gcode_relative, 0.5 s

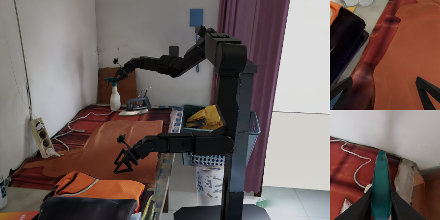R 660 -609 205, 77 6 -64, 9 -100 1, 24. L 607 288 59, 83 12 -55, 5 -99 -14, 99. Base. Camera 503 1588 787, -7 -94 -34, -100 8 0

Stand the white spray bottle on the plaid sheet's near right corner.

T1 G91 G1 X2.8 Y4.4 Z-2.4 A-0.1 B0.3 C0.5 S0.0
T2 G91 G1 X0.0 Y0.0 Z0.0 A0.0 B0.0 C0.0 S99.1
